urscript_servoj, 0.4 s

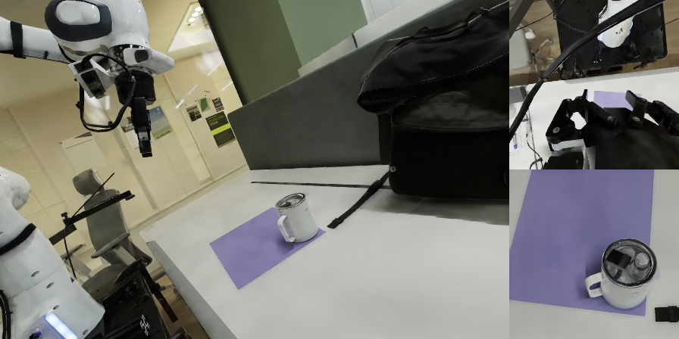R joints -9 -28 -5 -144 -8 98 -2, 292 -108 355, -31 -4 -95, 15 98 -9, 88. Camera 189 -700 352, 48 85 -20, 76 -52 -39
servoj([-0.1627, -0.4911, -0.0878, -2.5088, -0.1456, 1.7126, -0.0402])
rq_move(0)

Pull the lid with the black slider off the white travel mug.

servoj([-0.1695, -0.3819, -0.0973, -2.4768, -0.1196, 1.8295, 0.0187])
rq_move(37)
